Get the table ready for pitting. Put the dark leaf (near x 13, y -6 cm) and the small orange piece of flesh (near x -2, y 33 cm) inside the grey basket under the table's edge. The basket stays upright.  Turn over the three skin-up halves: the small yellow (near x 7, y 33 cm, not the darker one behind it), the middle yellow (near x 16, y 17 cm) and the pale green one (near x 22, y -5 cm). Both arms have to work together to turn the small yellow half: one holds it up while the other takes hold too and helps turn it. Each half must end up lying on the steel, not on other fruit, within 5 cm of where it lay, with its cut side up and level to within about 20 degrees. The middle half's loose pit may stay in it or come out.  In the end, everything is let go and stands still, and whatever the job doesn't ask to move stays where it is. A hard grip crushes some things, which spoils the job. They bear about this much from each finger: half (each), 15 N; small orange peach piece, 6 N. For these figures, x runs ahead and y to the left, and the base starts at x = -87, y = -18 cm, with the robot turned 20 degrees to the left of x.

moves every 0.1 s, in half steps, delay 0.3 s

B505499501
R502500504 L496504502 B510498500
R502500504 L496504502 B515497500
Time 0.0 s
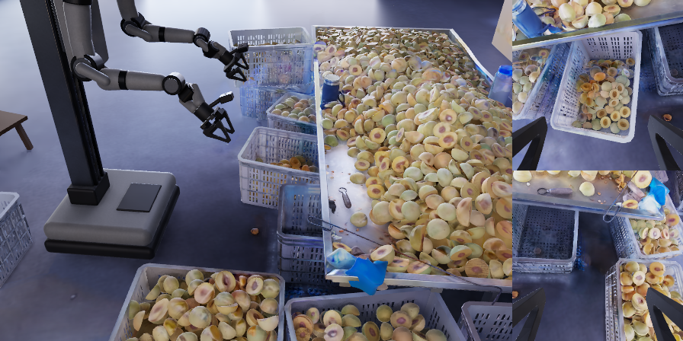C534 R476688572572566480491481402090e361635595 L487691713573568507490520403089e372635713

B518496500
B519496500
B519496500
B518496500
B518496499
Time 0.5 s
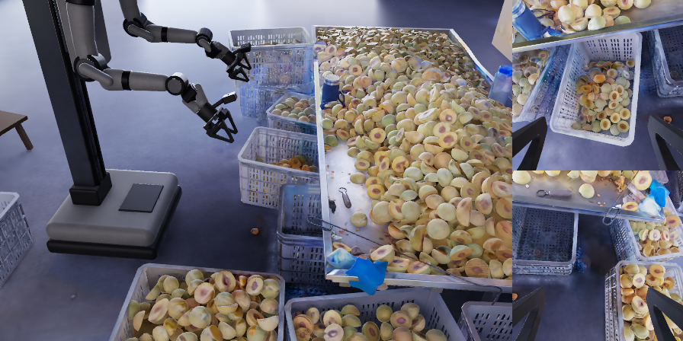C534 R480688571572566480491481402090e365635594 L491691712573568507490520403089e375635712

B518496499
B519496500
B519496500
B519496500
B519496500
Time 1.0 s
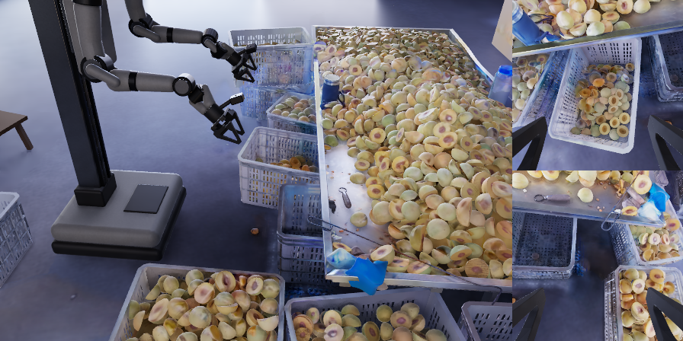C534 R486688569572566480491481402090e370635592 L497691710573568507490520403089e381635711

B518496500
B518496500
B518496500
B519496500
B519496499
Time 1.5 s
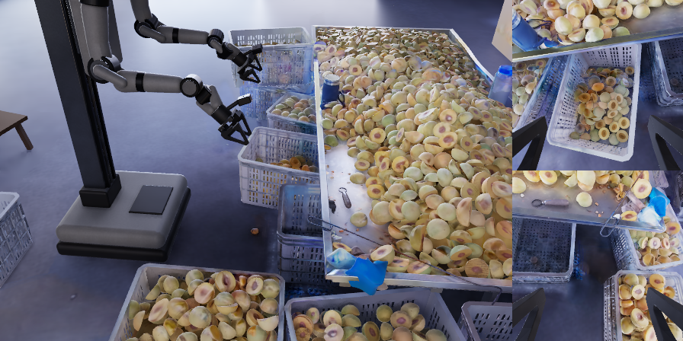C534 R492688567572566480491481402090e376635590 L503691708573568507490520403089e387635709

B519496499
B519496500
B519496500
B519496500
B519496500
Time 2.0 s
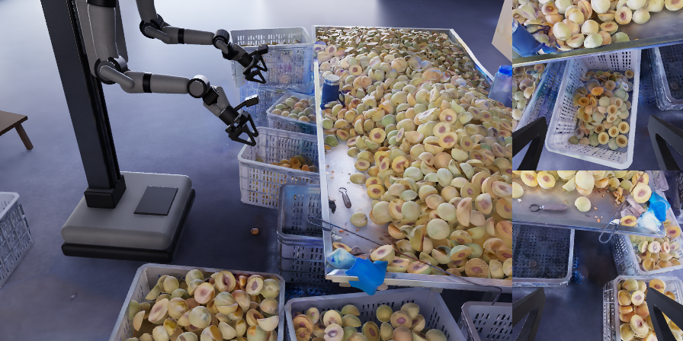C534 R498688566572566480491481402090e382635589 L509691707573568507490520403089e393635707

B518496500
B518496500
B518496499
B519496499
B519496500
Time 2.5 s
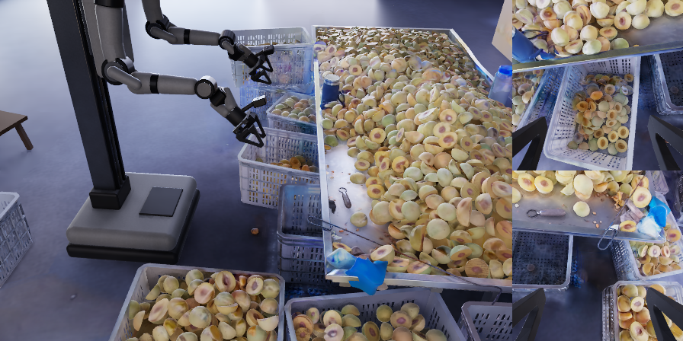C534 R504688564572566480491481402090e388635587 L515691705573568507490520403089e399635706

B519496500
B519496500
B518496500
B518496500
B518496500
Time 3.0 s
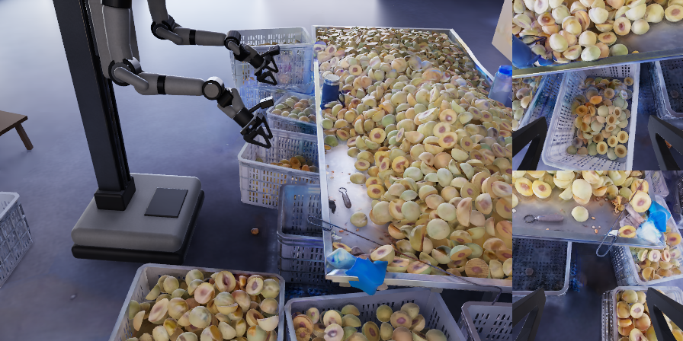C534 R510688562572566480491481402090e394635585 L521691703573568507490520403089e404635704

B519496500
B519496499
B519496499
B519496500
B519496500
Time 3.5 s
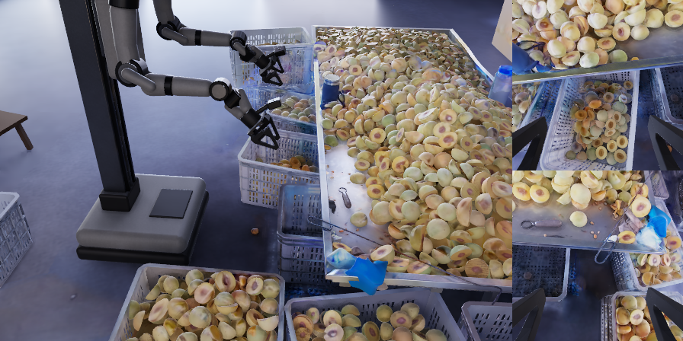C534 R516688561572566480491481402090e400635583 L526691701573568507490520403089e410635702

B519496500
B518496499
B518496499
B518496500
B519496500
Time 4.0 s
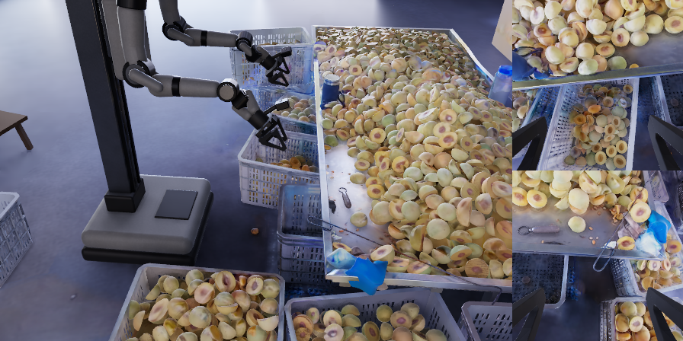C534 R522688559572566480491481402090e406635582 L533691700573568507490520403089e416635700

B519496500
B519496499
B519496499
B519496499
B518496500
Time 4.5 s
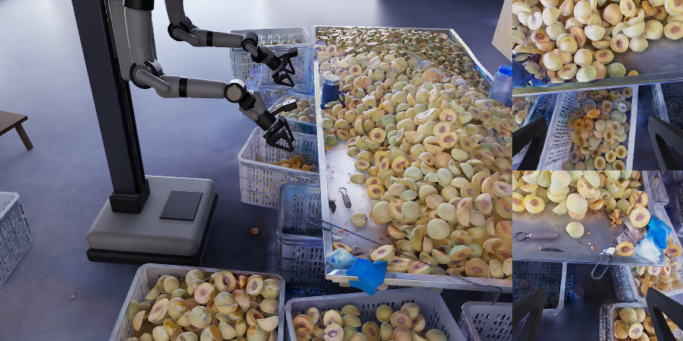C534 R527688557572566480490481402090e412635580 L538691698573568507490520403089e422635699

B518496500
B518496500
B519496500
B519496499
B519496499
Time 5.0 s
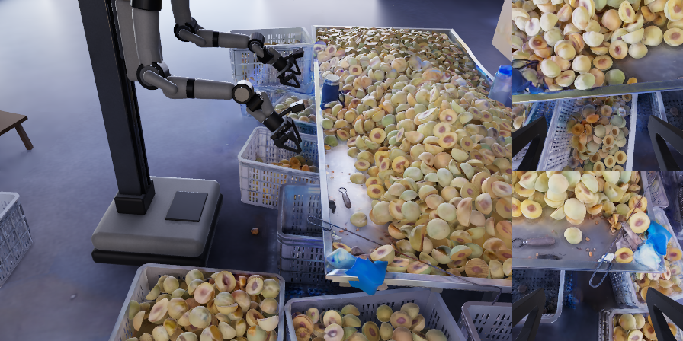C534 R533688555572566480490481402090e418635578 L544691696573568506490520403089e428635697

B519496500
B519496500
B519496500
B518496499
B518496499
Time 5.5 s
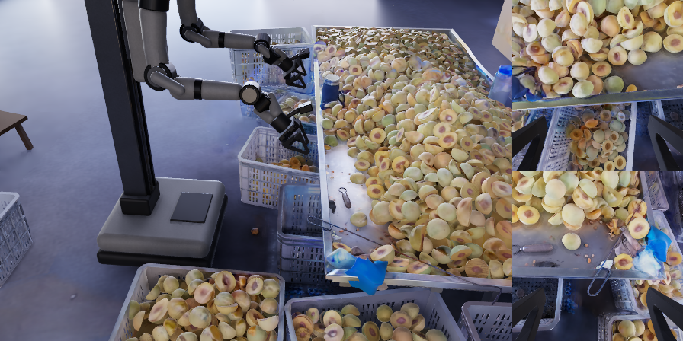C534 R539688553572566480490481402090e424635576 L550691694573568506490520403089e434635695

B518496500
B519496500
B519496499
B519496499
B519496500
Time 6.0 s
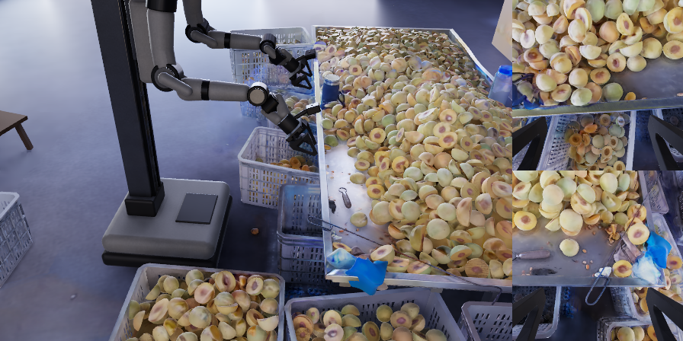C534 R545688551572566480490481402090e429635575 L556691692573568506489520403089e440635693

B519496500
B518496499
B518496499
B518496500
B519496500
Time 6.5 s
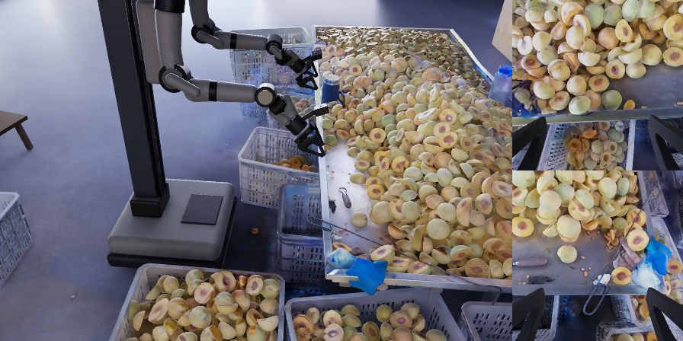C534 R551688550572566480490481402090e435635573 L562691690573568506489520403089e446635692

B519496500
B519496499
B519496499
B519496500
B519496500
